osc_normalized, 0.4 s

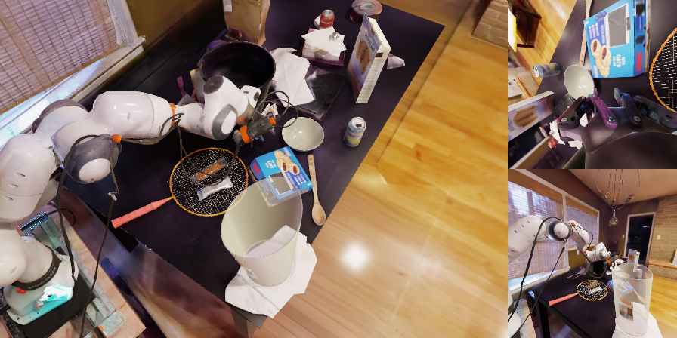R 821 -116 143, 44 -24 -87, -75 43 -50, 44. Camera 236 -654 1174, 37 38 -85, 72 -69 0

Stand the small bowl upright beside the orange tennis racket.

[0.086, -0.017, -0.039, -0.019, -0.016, 0.047, -0.01]
